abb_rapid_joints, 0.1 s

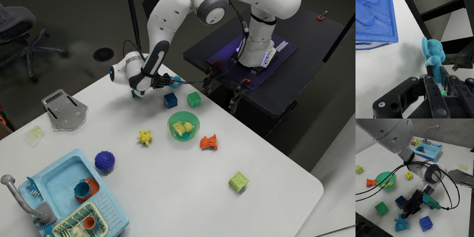R joints -19 65 -13 -83 3 91 -80, 356 -236 53, -78 29 -55, -36 50 78, 18. Camera 948 384 989, -40 -39 -83, -70 71 0
MoveAbsJ [-18.8,64.5,-12.6,-83.4,2.6,91.1,-79.8], vmax, fine, tool0;
g_MoveTo 17.6;

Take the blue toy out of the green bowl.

MoveAbsJ [-19.6,66.5,-11.6,-80.8,2.9,90.4,-81.3], vmax, fine, tool0;
g_MoveTo 47.4;
